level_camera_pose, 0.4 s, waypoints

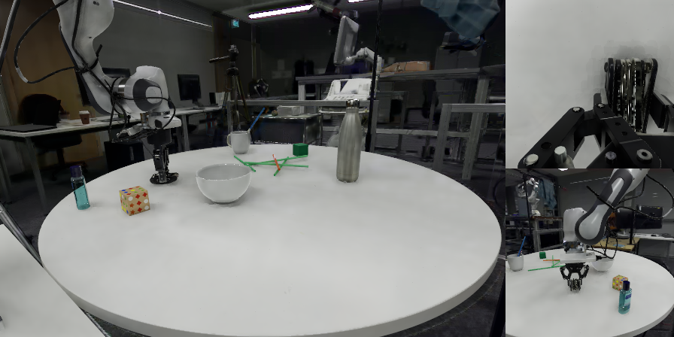R -303 281 886, 1 100 0, -12 0 99, 43. Camera 300, -1 28 96, 100 3 0
R424570472501600500488500599043

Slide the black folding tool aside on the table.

R408562451500600500488500599003
